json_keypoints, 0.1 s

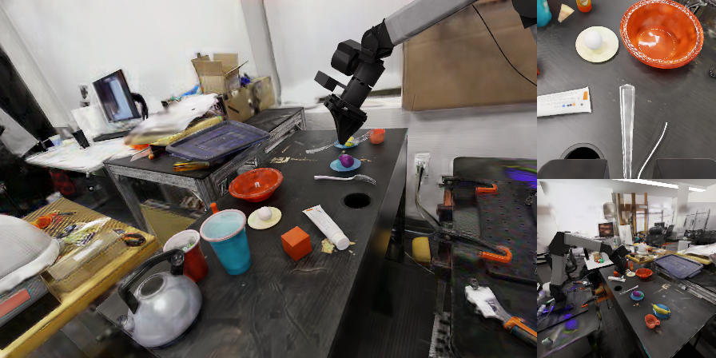R 453 -99 152, 53 33 -78, 59 -80 6, 5. Camera 229 544 439, 55 -69 -47, -83 -51 -22
{"arm": {"points": [389.4, -139.0, 245.6, 446.0, -88.8, 151.6, 461.0, -109.1, 153.2]}}

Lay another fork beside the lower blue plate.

{"arm": {"points": [401.8, -175.7, 246.0, 467.3, -136.4, 152.9, 476.5, -154.1, 154.0]}}
